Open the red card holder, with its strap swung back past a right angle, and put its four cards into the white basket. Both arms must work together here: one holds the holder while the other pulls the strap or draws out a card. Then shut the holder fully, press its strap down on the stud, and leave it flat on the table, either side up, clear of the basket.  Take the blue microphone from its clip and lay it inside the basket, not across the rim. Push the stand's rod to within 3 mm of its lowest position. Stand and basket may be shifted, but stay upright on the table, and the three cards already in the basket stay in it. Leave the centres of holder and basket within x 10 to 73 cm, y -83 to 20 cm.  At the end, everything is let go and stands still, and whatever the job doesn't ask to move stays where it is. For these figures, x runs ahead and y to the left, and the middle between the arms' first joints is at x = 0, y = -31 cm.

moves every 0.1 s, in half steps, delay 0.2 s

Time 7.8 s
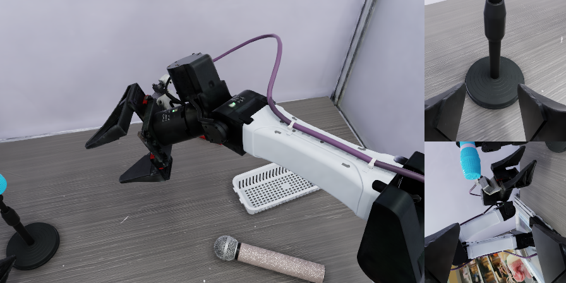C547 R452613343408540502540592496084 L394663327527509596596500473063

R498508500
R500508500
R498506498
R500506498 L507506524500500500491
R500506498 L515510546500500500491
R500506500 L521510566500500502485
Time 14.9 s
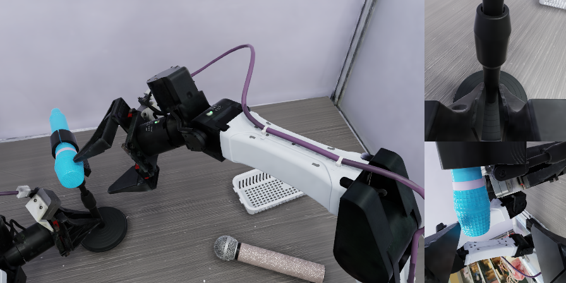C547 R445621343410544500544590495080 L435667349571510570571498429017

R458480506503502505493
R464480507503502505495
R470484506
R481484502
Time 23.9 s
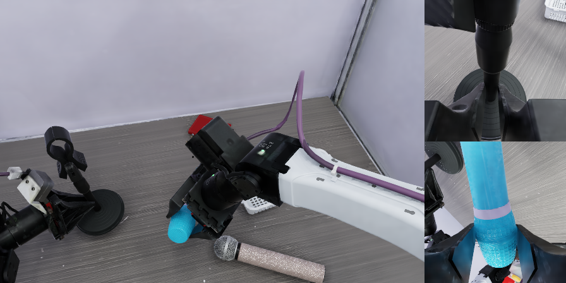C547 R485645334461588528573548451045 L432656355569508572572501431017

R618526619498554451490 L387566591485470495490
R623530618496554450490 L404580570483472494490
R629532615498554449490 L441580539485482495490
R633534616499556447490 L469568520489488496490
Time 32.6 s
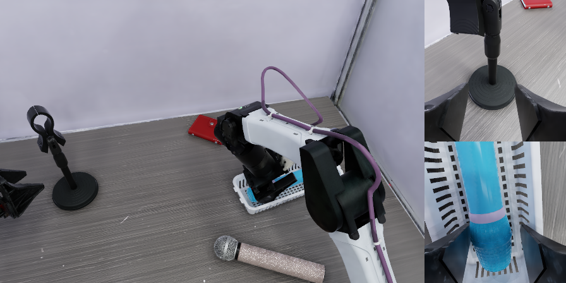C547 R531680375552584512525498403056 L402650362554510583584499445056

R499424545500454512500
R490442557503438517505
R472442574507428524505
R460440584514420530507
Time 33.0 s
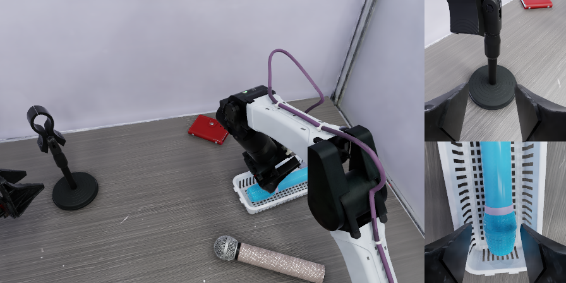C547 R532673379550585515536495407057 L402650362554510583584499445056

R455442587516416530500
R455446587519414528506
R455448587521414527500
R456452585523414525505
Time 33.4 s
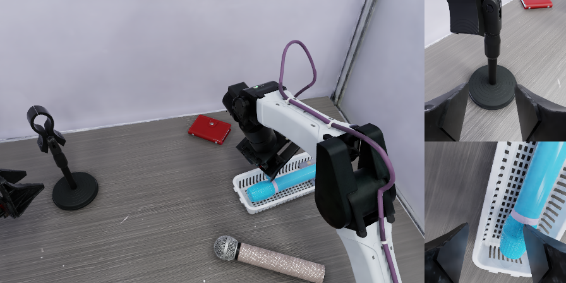C547 R529672388535589528565499424064 L402650362554510583584499445056

R456450585527412526500
R454448584532412525505
R453446586535412526500
R453446588540412525506
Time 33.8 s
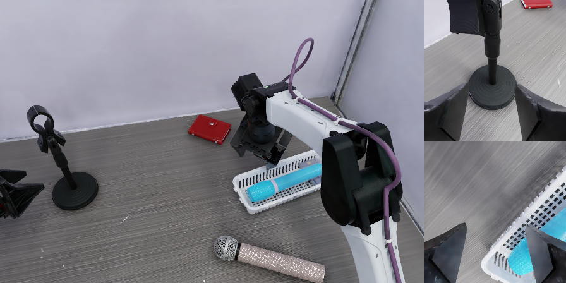C547 R525674396514591539588507452069 L402650362554510583584499445056

R455448589542414525500
R456454585546414522505
R455462577547414520500
R454472572547414518505
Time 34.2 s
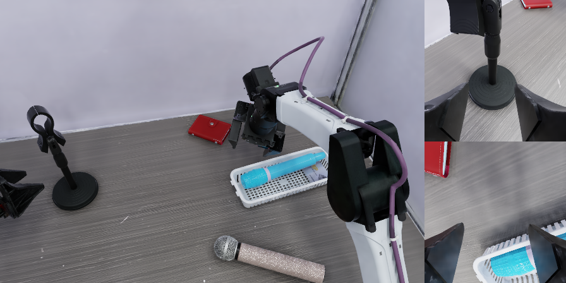C547 R521672405489587549597519487075 L402650362554510583584499445056

R455474570549414518500
R457478569553416519505
R458474565555416520500
R459468561559418520505
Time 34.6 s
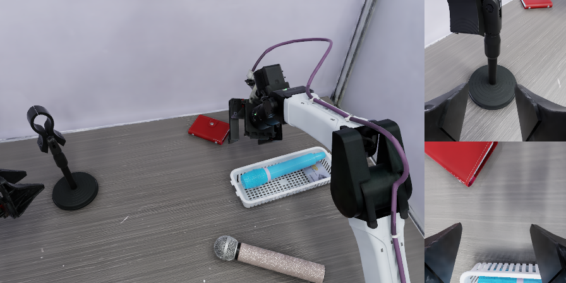C547 R517673412467578553594524524080 L402650362554510583584499445056

R460466557563418519500
R458464553567418520505
R461460549569420523500
R462460545569424523500
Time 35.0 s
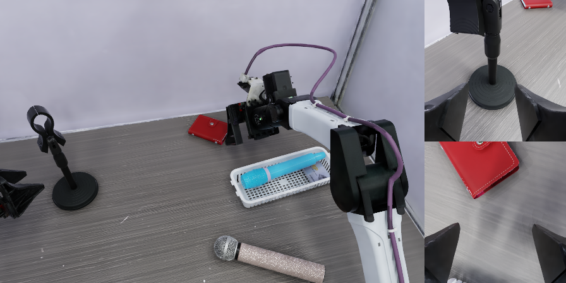C547 R514676418445567550579523556085 L402650362554510583584499445056

R462458543567428522500
R460460543559444520500
R457458542551458519500
R465458531538472514500
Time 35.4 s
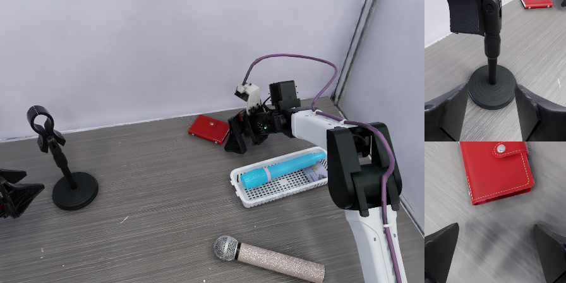C547 R511681421427554542558515580087 L402650362554510583584499445056

R472456525530480512500
R481454521522484511500
R484454517520486510500
R484452517520486510500
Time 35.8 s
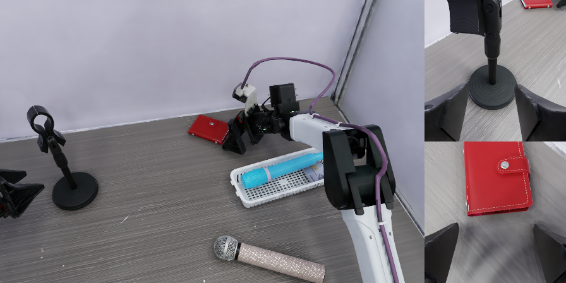C547 R509682424422548541550508586087 L402650362554510583584499445056

R485454515518486510500
R487454516518488510500
R487460512515490507500
R491474506509494506500
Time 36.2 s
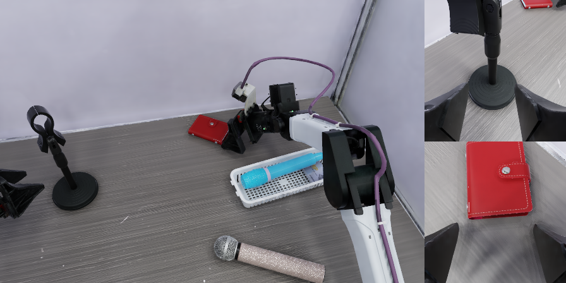C547 R508680424420545540547506588087 L402650362554510583584499445056

R496486501
R500492500
hold
hold
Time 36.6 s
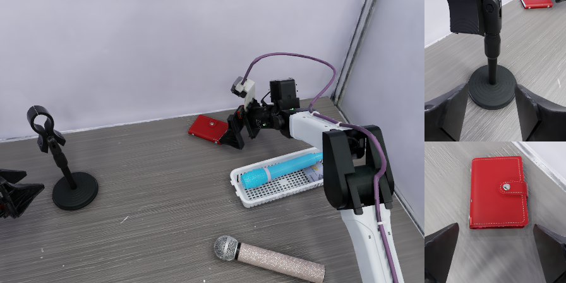C547 R506677426417540539544502590087 L402650362554510583584499445056

hold
R491506506498500498500
R479512512
R472520519498498500500
R470536514495496497500
R473550501489498496500
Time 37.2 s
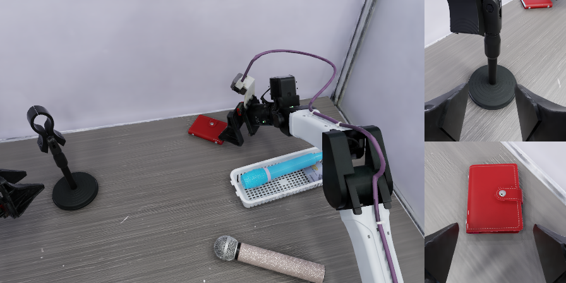C547 R505674428417538540543500590087 L402650362554510583584499445056

R477550493487498495500
R481542492489498496500
R484532499493500496500
R488528500493500496500
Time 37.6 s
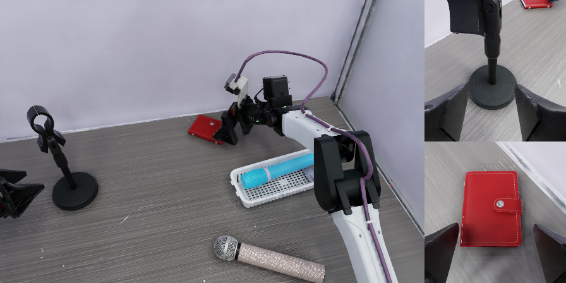C547 R501677430416538538542500591087 L402650362554510583584499445056

R486532497493502496500
R484534497491502496500
R486534497491502496500
R489532496491502496500
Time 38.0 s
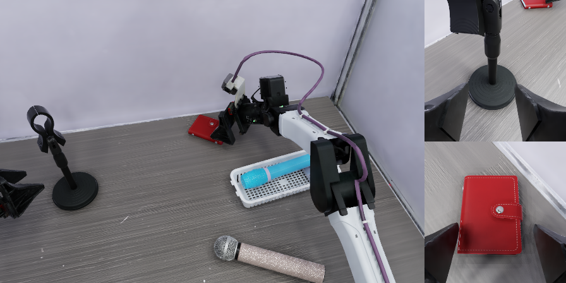C547 R500678431416538538541499591087 L402650362554510583584499445056

R493534492491502496500
R498532491489504496495
R498532491489504496495
R498532491491504496495
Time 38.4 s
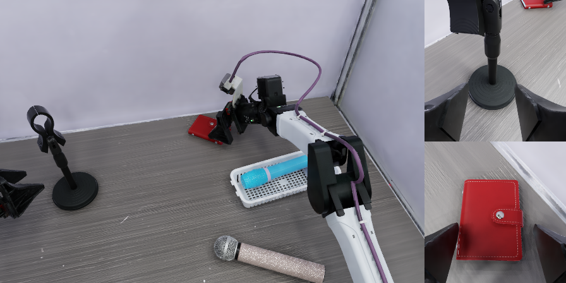C547 R498678432415537538540499592087 L402650362554510583584499445056

R499532494491504496500
R499532494491504496500
R499532494491504496500
R499530494493502496495
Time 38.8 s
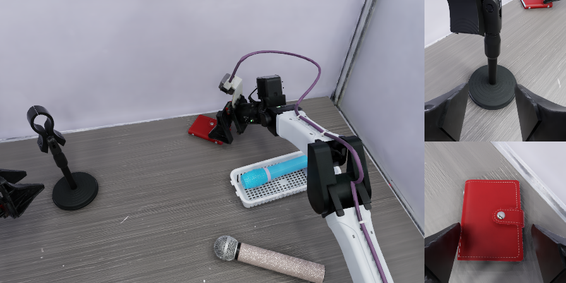C547 R498678432415537537540499592082 L402650362554510583584499445056

R499530494493502496495
R499528494495500497494
R501528494
R501526496
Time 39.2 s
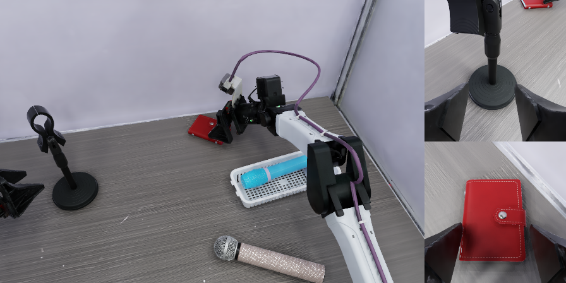C547 R498679431415538537541502591078 L402650362554510583584499445056

R501526496
R501526496
R503526496
R503526496497502495495
R501526496497502495495
R503526496497502495493
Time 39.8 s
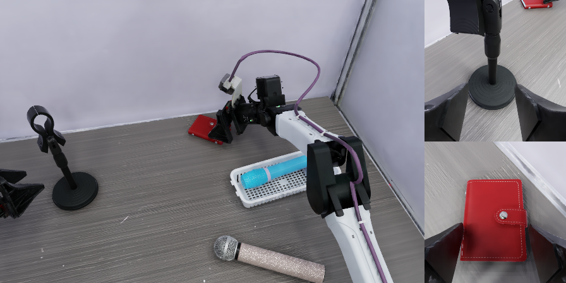C547 R498679431415538537540502591075 L402650362554510583584499445056

R504526499499502496495
R504526499
R506526499
R506526499
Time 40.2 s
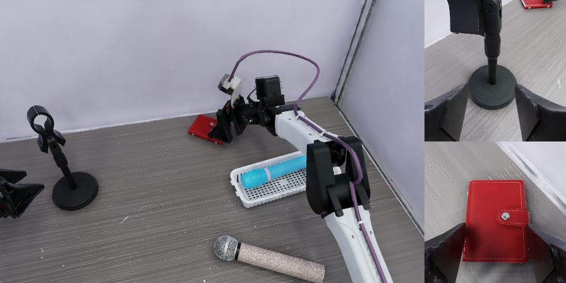C547 R497679431415538536540503592069 L402650362554510583584499445056

R506526499
R506526499
R506526499
R506526499
R506526499
R506526499
R504526499
R506526499
R506526499
R504522499499502496507
R504516499499502496507
R504512499499502496514
R501508494497500495509
R500506492497498495513
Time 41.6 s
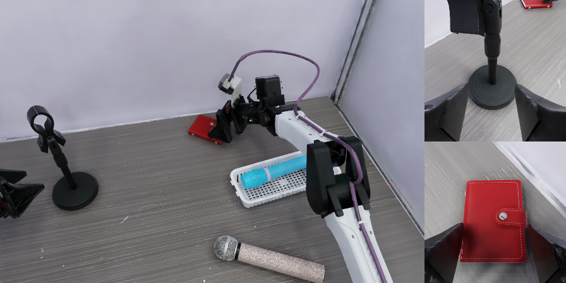C547 R498679432415538538541502591076 L402650362554510583584499445056

R499506487495498497507
R499508485495496497505
R497510483494496499500
R497516483494496499500
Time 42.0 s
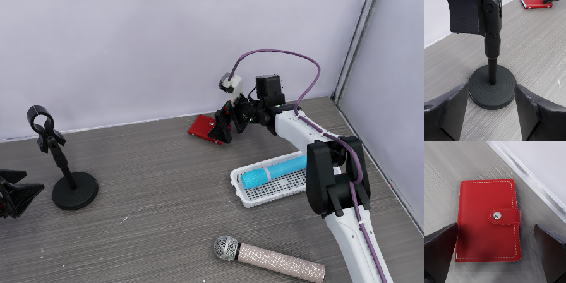C547 R498678433417539540543500590088 L402650362554510583584499445056

R500522482494496499500
R502526482494496499500
R502532482494496499500
R500530480492496498500
R500530480491496496500
R500530480491496496500
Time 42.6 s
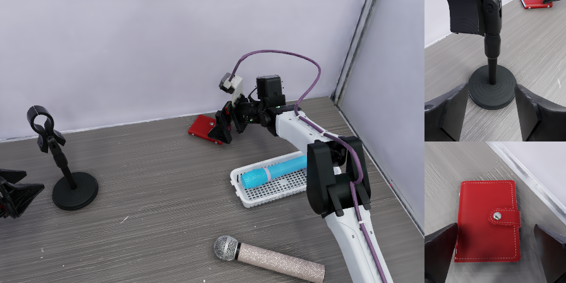C547 R498678433416537540542500591089 L402650362554510583584499445056

R500530480491496496500
R500530480491496496500
R502530480491496496500
R500530480491496496500
R500530480491496496500
R501520486495498497500
R499508494496498499500
R501498496498500500500
R500488500
R500482498
R501476494
R502476488496498499500
R502476482494496499500
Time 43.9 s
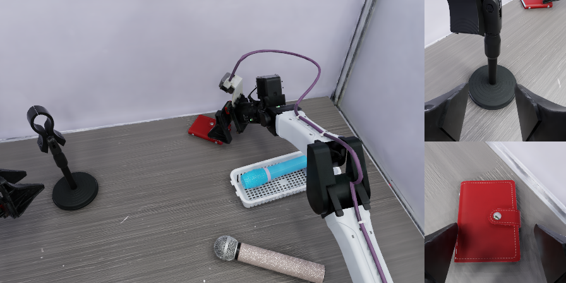C547 R498678433416538540543500590089 L402650362554510583584499445056

R503478478493496496500
R503478478493496496500
R504478478493496496500
R504478480493496496500
R504478480492496498500
R504478480492496498500
